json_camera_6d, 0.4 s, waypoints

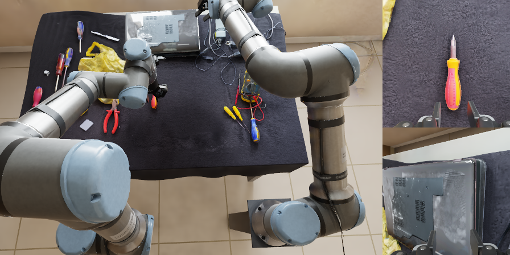R 44 -486 1075, -65 24 72, 76 14 63, 45. L -157 -115 994, 0 35 94, 100 -4 1, 36. Camera 953, 0 -35 -94
{"right": {"position": [0.044, -0.486, 1.075], "rotation": [-0.049, -0.959, 0.279, 0.761, 0.145, 0.632], "gripper": 0.045}, "left": {"position": [-0.157, -0.115, 0.994], "rotation": [-0.040, -0.934, 0.354, 0.999, -0.038, 0.014], "gripper": 0.036}}

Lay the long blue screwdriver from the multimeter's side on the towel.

{"right": {"position": [0.043, -0.485, 1.075], "rotation": [-0.042, -0.958, 0.282, 0.765, 0.151, 0.626], "gripper": 0.045}, "left": {"position": [-0.157, -0.118, 0.993], "rotation": [-0.031, -0.937, 0.349, 1.000, -0.029, 0.011], "gripper": 0.036}}
